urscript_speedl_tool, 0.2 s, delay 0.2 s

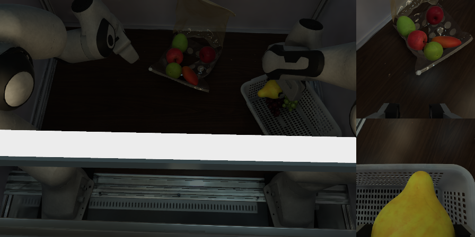R 371 960 616, -9 99 -13, -38 8 92, 65. L -168 914 748, 31 93 21, 57 0 -82, 27. Camera 1150, 2 89 45, 100 -2 0

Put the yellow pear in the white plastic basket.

speedl(in_tool([-0.032, -0.169, 0.123, 0.42, 0.70, -0.76]), a=5) # right
rq_move(58) # right
speedl(in_tool([0.000, 0.000, 0.000, 0.00, 0.00, 0.00]), a=5) # left
rq_move(165) # left
